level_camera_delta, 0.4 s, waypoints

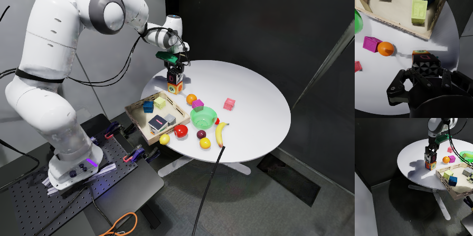R -25 616 937, -2 100 3, -82 -4 57, 72. Camera 758, 0 75 67, 100 0 0

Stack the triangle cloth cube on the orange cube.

R503500499497499497459
